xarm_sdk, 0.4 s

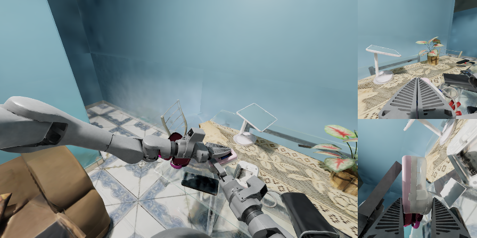R 335 -145 98, 95 22 -22, -11 -42 -90, 73. L 359 -198 170, 20 -95 -23, -98 -21 -2, 0. Base. Camera -119 24 604, 87 -1 -50, -1 -100 1
right.set_servo_cartesian([334.9, -145.4, 97.6, -103.5, -22.1, -71.7])
right.set_gripper_position(518)
left.set_servo_cartesian([359.2, -197.7, 169.7, -175.8, -76.9, -82.2])
left.set_gripper_position(0)
base.move(0.0, 0.0, 0.0)

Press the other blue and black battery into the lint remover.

right.set_servo_cartesian([335.1, -145.0, 98.7, -103.4, -22.1, -71.7])
right.set_gripper_position(282)
left.set_servo_cartesian([354.0, -196.7, 170.7, -175.9, -76.7, -82.5])
base.move(-0.2, 0.0, 0.0)
